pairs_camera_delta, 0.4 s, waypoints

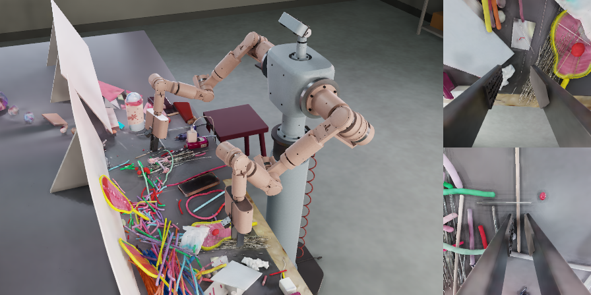R -334 4 2212, -16 88 44, -62 -44 65, 15. L 55 322 1584, -1 85 52, -36 -49 79, 40. Camera 1268, 0 -83 -56

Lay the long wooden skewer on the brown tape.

R: position x=+1 y=+0 z=+1 rotation rx=+0.3 ry=+0.1 rz=-0.3 grip=-1 | L: position x=+0 y=+0 z=+0 grip=-1
